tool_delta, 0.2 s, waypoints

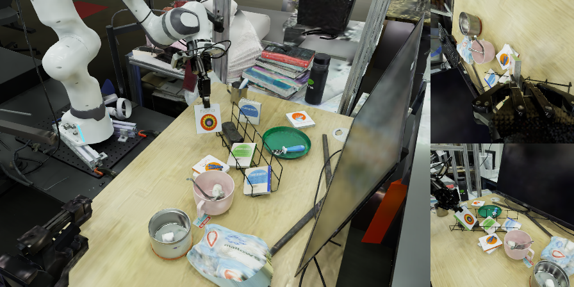R -32 648 974, 11 78 -61, -18 62 76, 14. Camera 832, 0 65 76, 100 0 0

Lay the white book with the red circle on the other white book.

R510460541523501506486
